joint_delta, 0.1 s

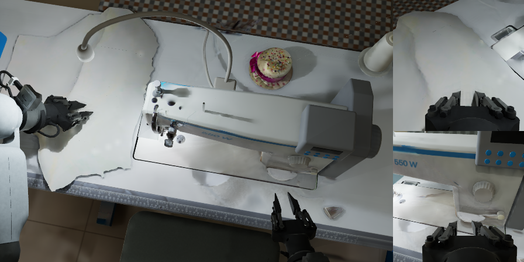R joints 64 -73 -155 136 7 -24 3, 307 -156 112, 79 21 -58, 25 -97 0, 30. L joints 61 -65 -50 -92 31 33 75, 457 361 46, 47 -35 -81, -59 -80 0, 29. Camera 120 10 1059, 31 6 -95, 18 -98 0

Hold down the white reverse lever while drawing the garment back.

R500500500500500500500501 L499502500498501503502501
